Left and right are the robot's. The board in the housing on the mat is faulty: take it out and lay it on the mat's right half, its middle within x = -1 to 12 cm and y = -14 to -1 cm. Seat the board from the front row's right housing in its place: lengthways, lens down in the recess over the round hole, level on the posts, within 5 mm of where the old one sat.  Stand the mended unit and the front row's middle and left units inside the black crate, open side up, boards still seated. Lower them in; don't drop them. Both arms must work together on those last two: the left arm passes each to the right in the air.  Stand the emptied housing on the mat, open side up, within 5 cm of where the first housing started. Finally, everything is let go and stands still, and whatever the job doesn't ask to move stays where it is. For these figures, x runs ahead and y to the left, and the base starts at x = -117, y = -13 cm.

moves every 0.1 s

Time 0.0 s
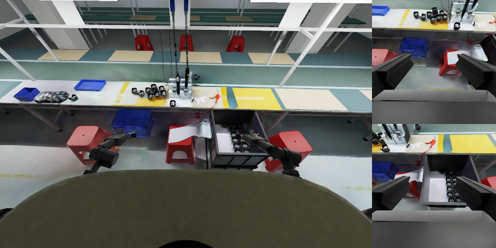C554 R596697371499567574600502499079e599638236 L392694372500567574600499501079e388639237 E500554

R495497498500498500500 L498497498499497499500
R489495495499496500500 L497497495499495497500
R478488491498492499500 L492492492498489494500
R468484486497488498500 L488488488496483492500
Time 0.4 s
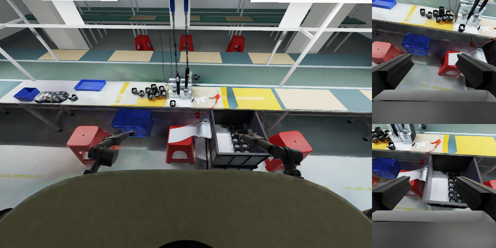C554 R589693369493569573600501508079e601638236 L388691369494569572599493515079e394639238 E500554

R458479483497484497500 L484483484495478490500
R451475480497482497500 L481479482495474488500e525498511
R448472479496481497500 L480478481493471488500e521496523
R448473478496480497500 L479478481491470490500
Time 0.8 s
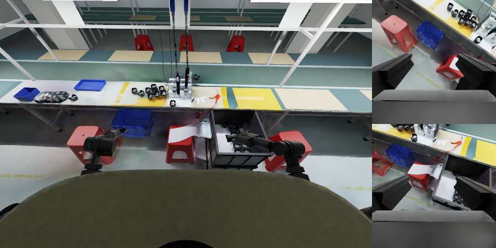C554 R567682361477573565593497536079e605637240 L378682361478578558581482556079e405637245 E500554

R448472479495479498500 L480477482491470489500
R446471479494478498500 L479476482491470489500e505487549
R447470479494478497500 L479475483493471488500e491488545
R448471479493479497500 L478475483495473488500
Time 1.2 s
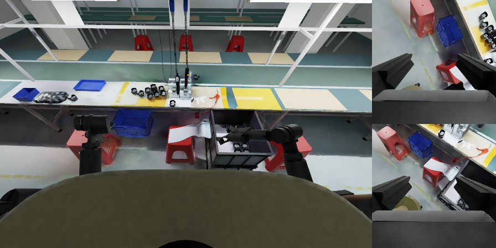C554 R545670352462579548577498564079e605634255 L369671352471589536543479588079e410632264 E500554

R448471479496480497500e490486545 L478475483497474488500
R447470479499481497500e487485540 L478475484499474488500e485485533
R447471478499481497500 L479476484499473488500e479485532
R446470479499481498500 L477476483498473488500
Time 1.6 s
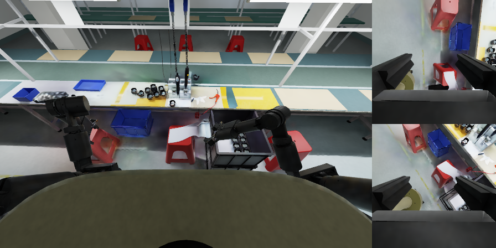C554 R525659344455582535558496581079e599629271 L360662345475594523504477597079e406626278 E500554

R447470479498481497500 L478476483497473487500
R448470479497480497500 L478475484496473487500
R455473482497483498500 L478475484495473488500
R463478485498486498500 L478475484495473488500
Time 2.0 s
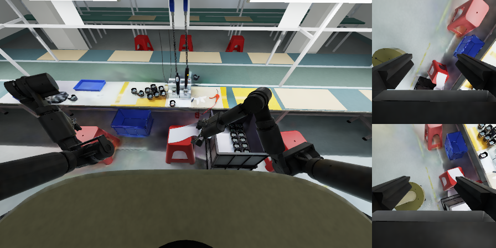C554 R502646336451586518531498595079e584618286 L350651336490599507454489588079e397612295 E500554

R475485489498491499500e484482517 L481479487496477490500
R484490492498494500500e492488511 L484483489496481492500
R492496496500497500500 L489488493497488494500
R497498498 L492493497499493497500
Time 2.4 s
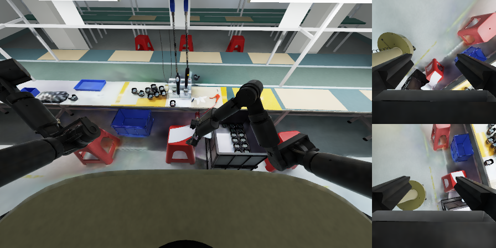C554 R496643333451586513524499597079e580614291 L344644332499600500434499575079e389603302 E500554

R499499498 L496497499500497499500
R499500498
hold
R499499498
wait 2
R500507500e500506501 L500507500e500506500
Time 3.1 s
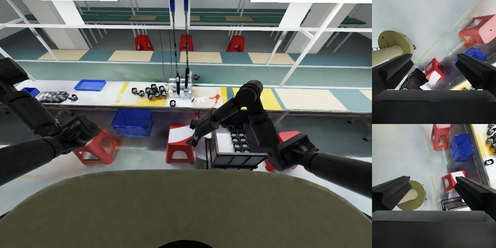C554 R496643333451586513524499597079e580614291 L344644331501600500431501573079e388602302 E500554

R500514500e500513501 L500514500e500513500
R500516499e498517503 L500516500e499517502
R500518500e498519503 L500518501e499519502
R500516500e498520506 L500517500e499519504
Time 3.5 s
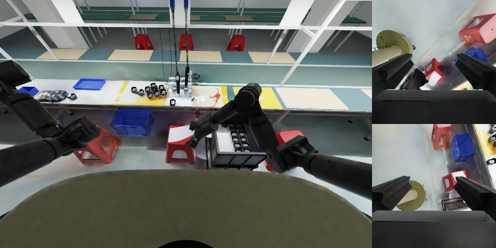C553 R500642335451586513523499597079e585612291 L348643333501600500431500573079e393600303 E500554

R500518500e498521505 L500518500e499521504
R500518500e498520504 L500518500e499519503
R500518500e499518502 L500518500e500518502
R500517499e498519504 L500516500e500518504
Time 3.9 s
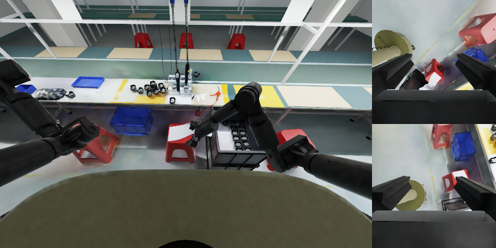C554 R503646333451586512522499597079e587616291 L351646330501600500430500572079e395603301 E500554

R500518500e498520504 L500518500e499520503
R500518500e499519503 L500518501e499519502
R501516500e498519505 L500517500e499519504
R500518500e498521505 L499518500e499520504
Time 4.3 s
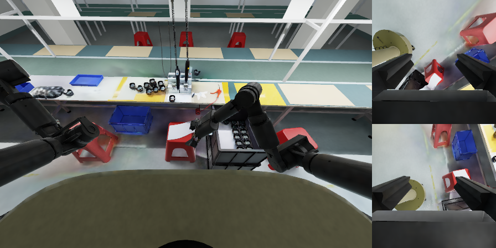C554 R504645332451586513523499597079e587615290 L351645331501600500431500573079e395603301 E500554

R500518500e498519504 L499518500e499519503
R500518500e499518502 L500518500e500519501
R500516500e498518504 L500517500e500518503
R500518500e498520504 L500518501e500520503
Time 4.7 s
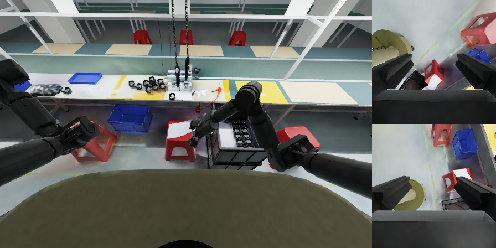C554 R503642335451586513524499597079e587612292 L351643335501600500432500573079e395600305 E500554

R500518500e499518502 L500518501e499519501
R500516500e498519505 L500517500e499519503
R500518500e498521504 L500518500e500520503
R500518499e499519503 L500518500e500519502
